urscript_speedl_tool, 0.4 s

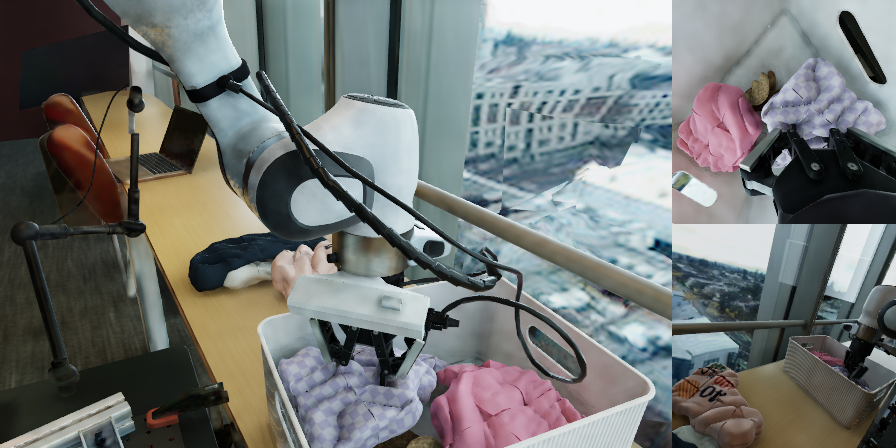R 37 420 487, -1 100 -1, -95 -1 32, 40. Camera 527, 0 39 92, 100 0 0

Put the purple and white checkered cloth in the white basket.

speedl(in_tool([0.002, 0.001, 0.001, 0.00, 0.00, 0.00]), a=5)
rq_move(57)
